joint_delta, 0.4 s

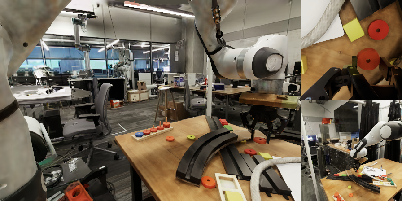R joints -11 42 -3 -92 4 136 -23, 683 -166 49, 2 -1 -100, -12 99 -1, 37. Camera 61 -295 305, 63 75 -21, 76 -65 -3

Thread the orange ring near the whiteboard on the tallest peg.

R561399494407490480583463
